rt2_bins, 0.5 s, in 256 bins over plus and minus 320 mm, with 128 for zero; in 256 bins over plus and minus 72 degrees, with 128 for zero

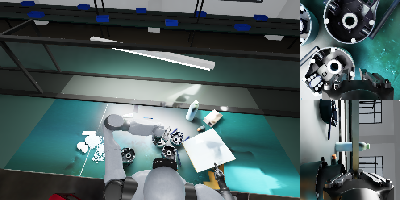R 278 -448 164, 99 12 -4, 4 0 100, 6. L 431 -2 66, 4 -2 -100, -86 52 -5, 27. Camera -94 58 1240, 67 3 -74, 8 -100 3

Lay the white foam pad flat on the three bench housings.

0 159 179 122 128 128 160 251 115 172 140 131 132 108 175
